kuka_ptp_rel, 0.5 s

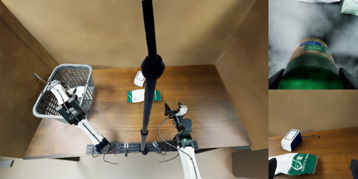R joints 0 2 0 0 -6 11, 247 -230 185, 99 12 -3, 11 -98 -19, 102. L joints 41 126 113 -77 1 39, 328 526 104, 2 -2 -100, 1 -100 2, 66. Camera -124 41 993, 53 0 -85, -3 -100 -2

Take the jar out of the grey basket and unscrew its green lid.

L: PTP_REL {A1 -3.58, A2 -7.29, A3 17.22, A4 -12.65, A5 -1.54, A6 0.47}
L: GRIP(25.2)
